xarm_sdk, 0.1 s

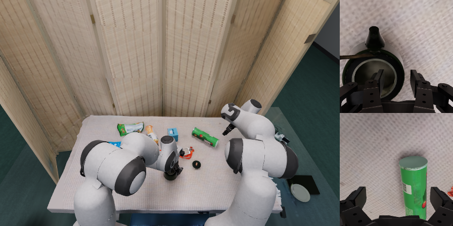R 627 -402 184, 18 19 -97, -73 68 0, 85. L 379 -31 65, -10 -15 -98, -54 -82 18, 37. Camera -96 21 1134, 68 -2 -73, -1 -100 2
right.set_servo_cartesian([626.7, -401.6, 184.1, -179.9, 14.8, -132.8])
right.set_gripper_position(849)
left.set_servo_cartesian([379.2, -30.8, 65.2, 169.6, 0.1, -33.2])
left.set_gripper_position(367)

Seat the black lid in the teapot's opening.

right.set_servo_cartesian([626.8, -401.8, 184.2, -179.8, 14.8, -132.8])
left.set_servo_cartesian([385.4, -30.6, 109.1, 169.8, 0.2, -32.6])
